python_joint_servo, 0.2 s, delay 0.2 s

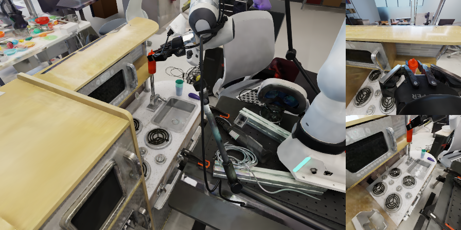R joints -30 18 14 -130 137 146 21, 641 -123 354, 90 17 -41, 18 -98 -1, 36. Camera 186 539 769, 34 -64 -69, -88 -47 0
arm.servo_j([-0.522, 0.313, 0.236, -2.261, 2.391, 2.540, 0.360])
arm.gripper.move(0.036)

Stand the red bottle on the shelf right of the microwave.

arm.servo_j([-0.460, 0.468, 0.232, -2.051, 2.442, 2.618, 0.332])
arm.gripper.move(0.000)
